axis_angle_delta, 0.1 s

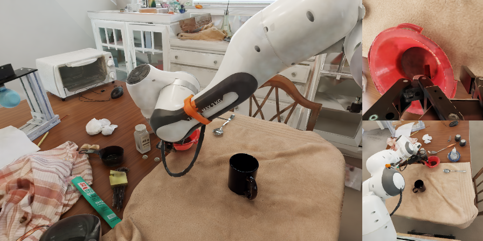R 733 2 52, -1 -44 -90, -2 90 -44, 46. Camera 381 535 537, 45 -73 -52, -86 -52 -2

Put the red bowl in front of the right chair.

position: 1.0 0.2 -0.9; rotation: 0.65 -0.54 -0.54 1.8; gripper: 0.5
